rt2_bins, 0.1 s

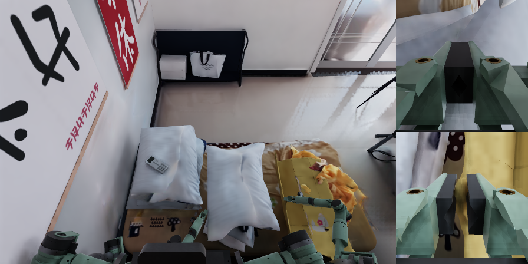R 469 -664 246, 43 41 -81, -3 -88 -47, 8. L 369 -111 284, 78 -42 -46, 40 -22 89, 0. Camera -109 -61 1609, 65 0 -76, 0 -100 0

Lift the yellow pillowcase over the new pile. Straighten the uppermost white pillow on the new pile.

0 126 141 143 130 127 128 255 128 128 128 128 128 128 254
